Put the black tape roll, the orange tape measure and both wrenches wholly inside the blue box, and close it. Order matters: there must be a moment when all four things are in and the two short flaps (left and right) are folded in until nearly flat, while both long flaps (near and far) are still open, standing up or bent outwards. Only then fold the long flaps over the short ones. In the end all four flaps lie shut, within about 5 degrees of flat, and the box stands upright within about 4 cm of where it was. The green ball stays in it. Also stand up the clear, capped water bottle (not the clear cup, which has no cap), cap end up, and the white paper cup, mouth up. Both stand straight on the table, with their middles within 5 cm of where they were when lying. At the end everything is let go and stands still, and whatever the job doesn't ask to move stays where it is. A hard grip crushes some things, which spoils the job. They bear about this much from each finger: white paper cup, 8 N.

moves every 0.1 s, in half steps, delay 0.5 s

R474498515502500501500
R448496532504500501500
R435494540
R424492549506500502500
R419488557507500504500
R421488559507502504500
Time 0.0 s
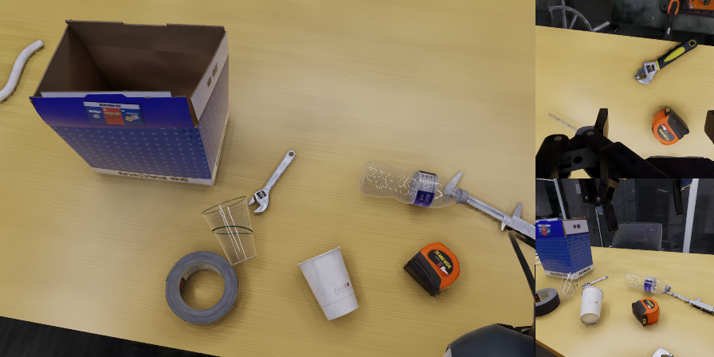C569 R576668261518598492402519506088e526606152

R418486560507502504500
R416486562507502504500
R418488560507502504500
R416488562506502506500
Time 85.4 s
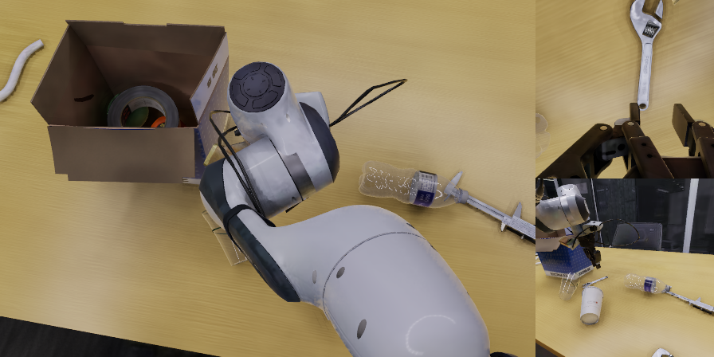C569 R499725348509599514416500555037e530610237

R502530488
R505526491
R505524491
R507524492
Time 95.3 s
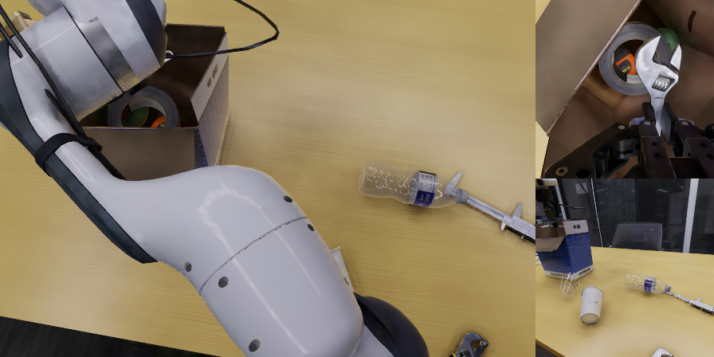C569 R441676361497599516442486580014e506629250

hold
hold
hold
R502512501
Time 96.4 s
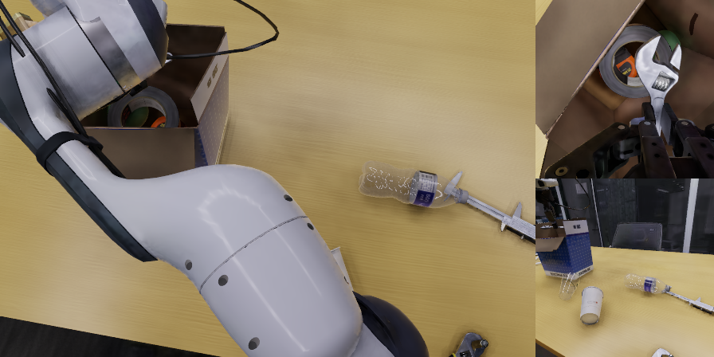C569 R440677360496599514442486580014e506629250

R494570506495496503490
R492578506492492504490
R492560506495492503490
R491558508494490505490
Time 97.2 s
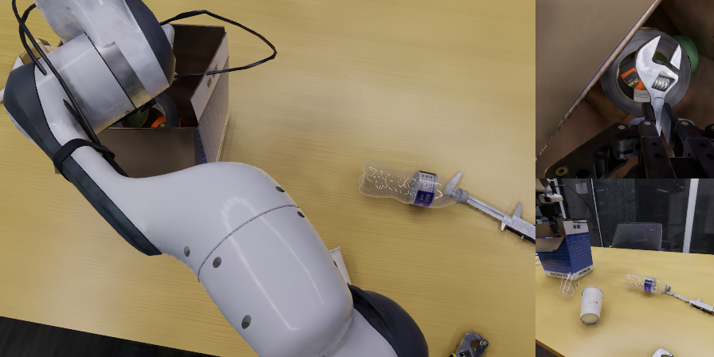C569 R440693361497599511440490579014e507631252

R485530508498492508490
R485526508498492508490
R485526508498492508490
R486526506498492508490
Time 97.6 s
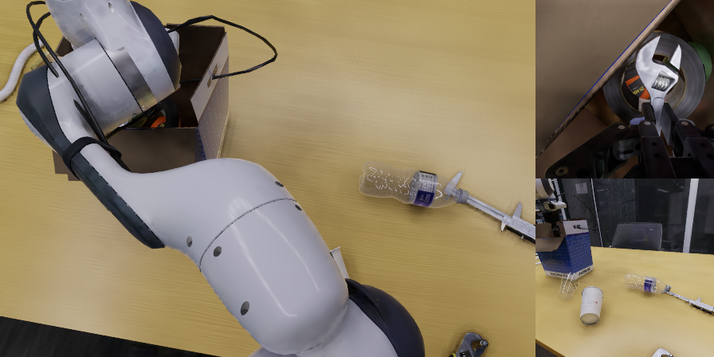C569 R440700361497600507435493576014e507634253

R484526505498492508490
R484522505498494508490
R483518507500496506490
R485512508500496506490
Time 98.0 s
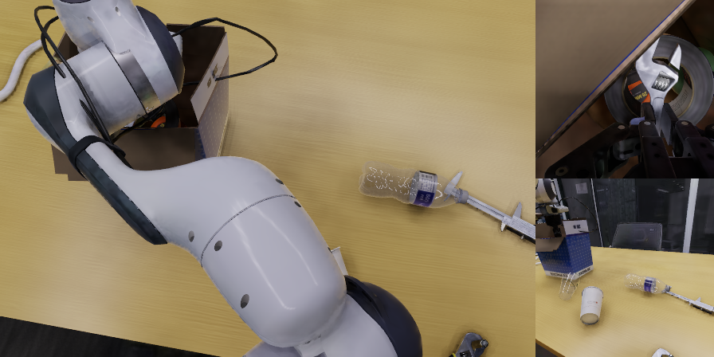C569 R440704360496600505432494573014e507635254

R485508508500498506490
R485506508500498506490
R485506508500500506490
R485506508500500506490
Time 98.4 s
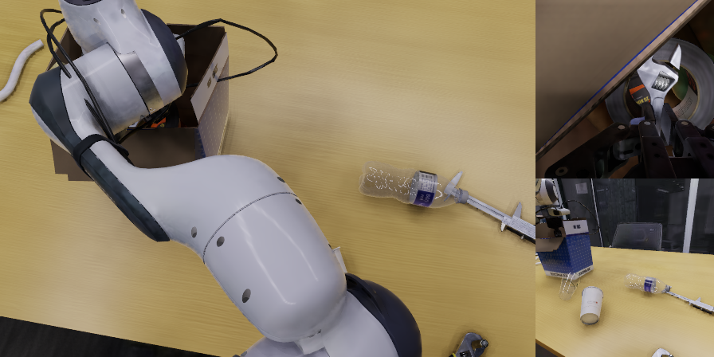C569 R440707360496600503430495571014e507636255

R489506509
R494506506
R496502505
hold
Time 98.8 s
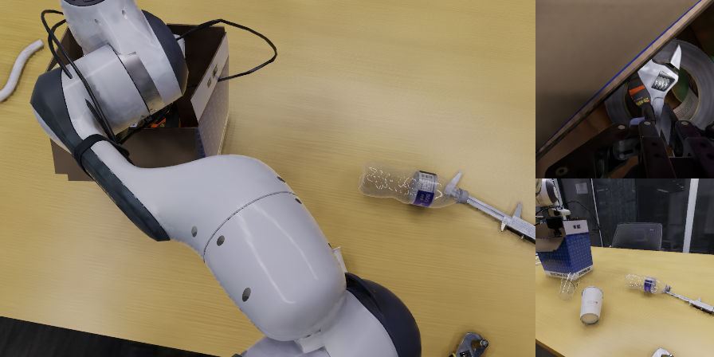C569 R440707360495600502429495570014e507637255

hold
hold
hold
hold
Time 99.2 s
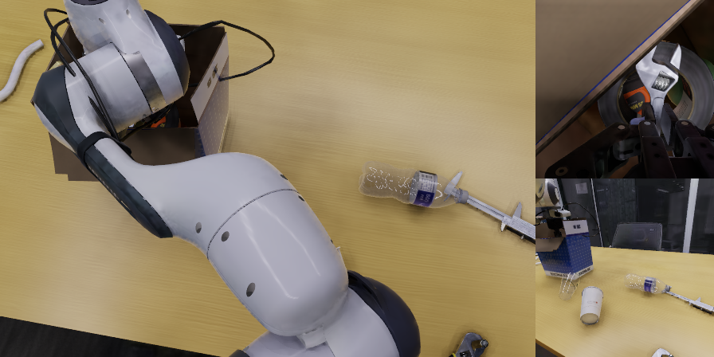C569 R439708361492600502429493571014e507638256

hold
hold
hold
hold
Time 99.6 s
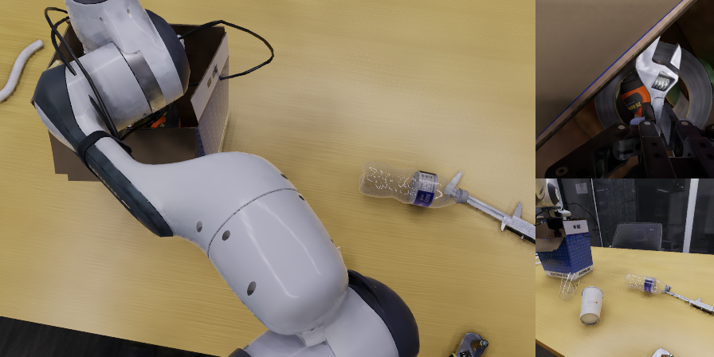C569 R438708361492600502429492571014e507638257

hold
R503500499501500498516
R503500499501500498516
R503500499501500498516
R503500497501500498507
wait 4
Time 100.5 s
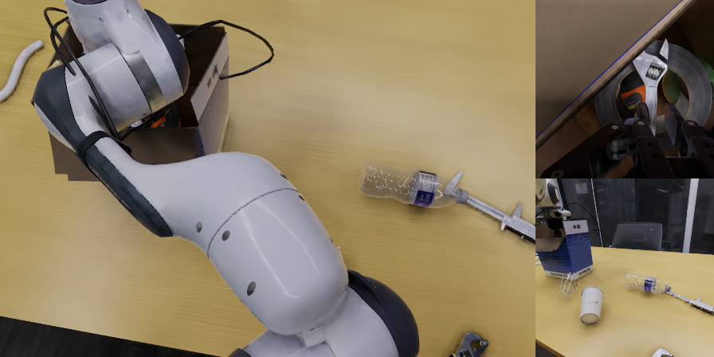C569 R438708361492600503429492570026e507638257

hold
hold
R503502497
R503502497
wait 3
R503470505505512497500
R504440508509522497500
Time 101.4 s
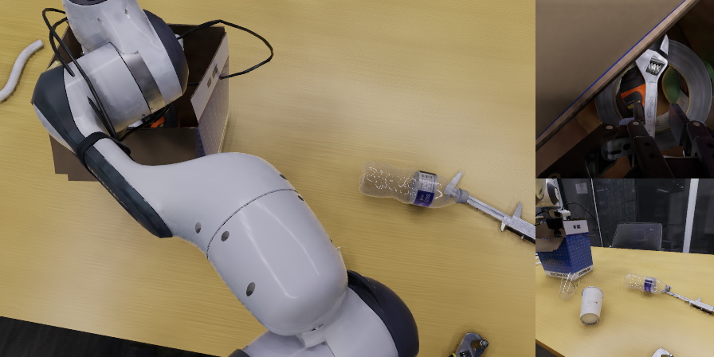C569 R438708361492600503429492570030e507638256

R503412505516526497500
R502394501520528498500
R502388492515520498500
R504392489511514499500
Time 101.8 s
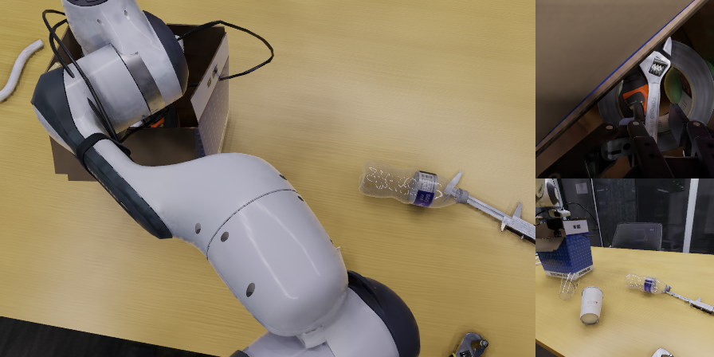C569 R439708361493600503429493570030e507637256

R506398487504508499500
R509402486
R503434490
R497464497
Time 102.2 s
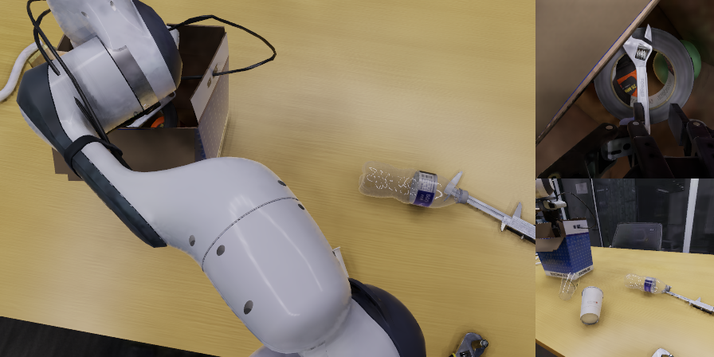C569 R439698362495599510437489577030e507634253

R491490501
R491504503
R491506503
R488506505
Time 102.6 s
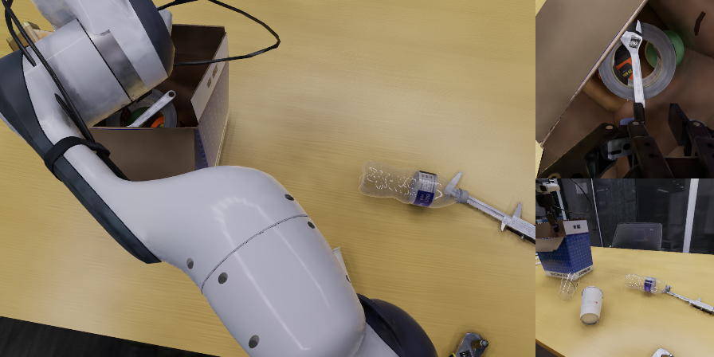C569 R441679360496599515442485580030e508627249

R487502507
R489496509
R493490510
R496488507
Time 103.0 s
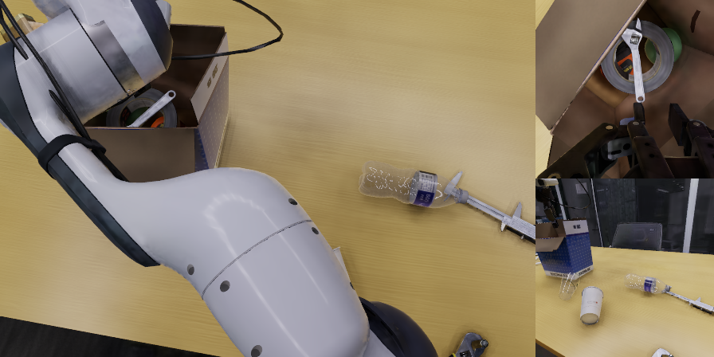C569 R442676360496599516442485580030e508626248

R499488504
R500494500
hold
hold
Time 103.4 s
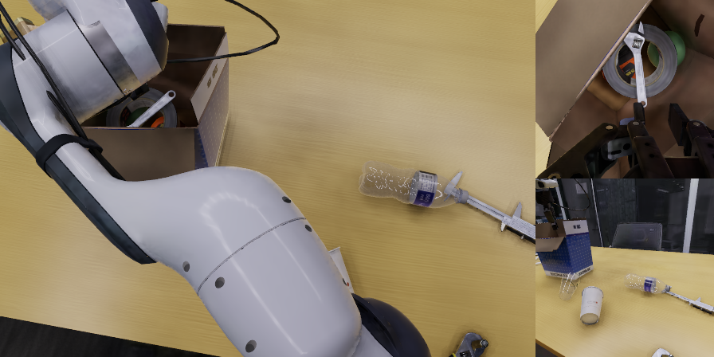C569 R440678359497599514442487580030e507628249

R499502497
hold
hold
hold
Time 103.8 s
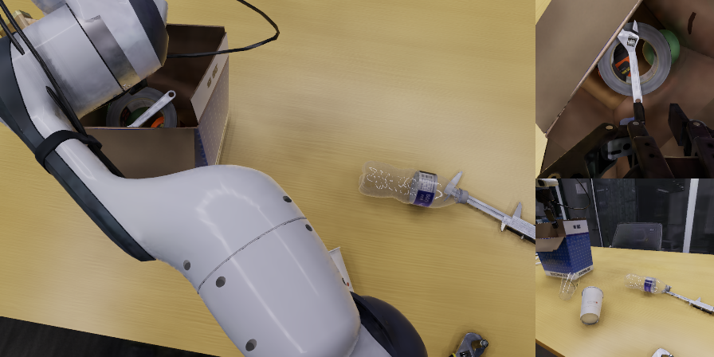C569 R440676361496599515442486580030e506629250

R519504474500500500517
R536508451498500499517
R547508437498500499514
R562506421498500499505
R570504409
R572506403
R575510396
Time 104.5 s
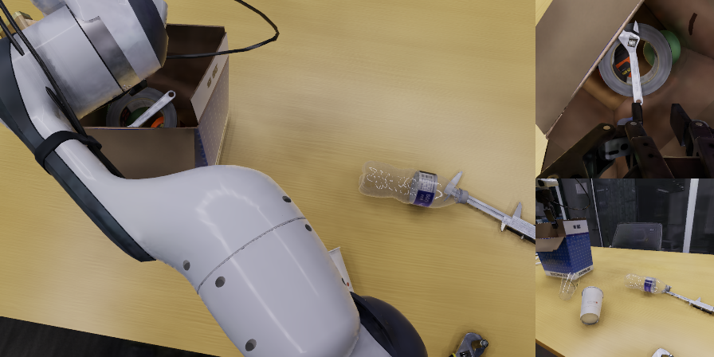C569 R440676360496599514442486580033e506629250

R576514392500498500500
R575516394
R575516396
R576518398502496501500
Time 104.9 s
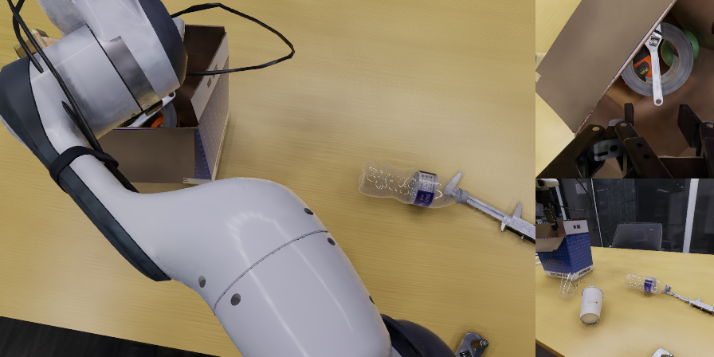C569 R445678354496599513442488581047e512620243

R573518401
R575520402
R576520404502496501500
R575520408
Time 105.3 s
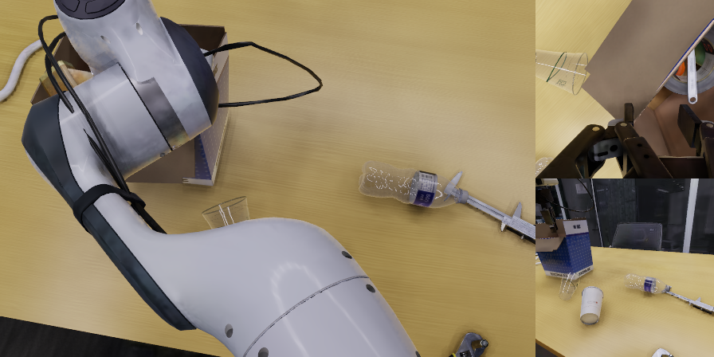C569 R456679342497599511444489582047e519608230

R576520411
R577522413504496499500
R574524416504494499500
R576524419504494499500
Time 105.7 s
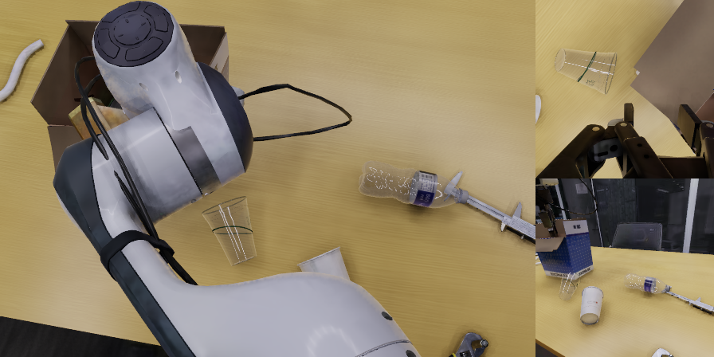C569 R464681331497600509444491582047e524602220

R576526419506494502500
R574526423506496502500
R576528423506496502500
R579528422506496500500
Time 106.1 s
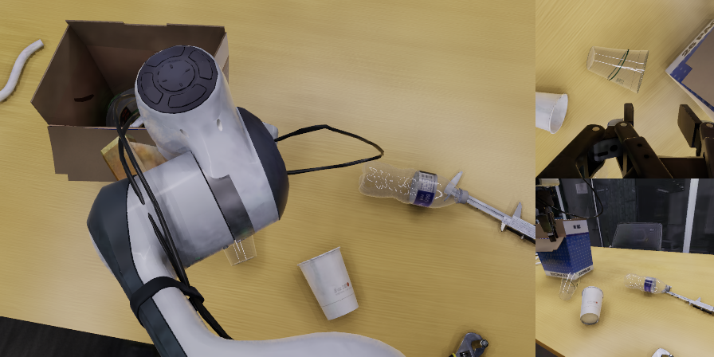C569 R475684319498600507444493583047e528597207

R576528425506496500500
R576528425506496500500
R576528425506496502500
R575526429506494502500
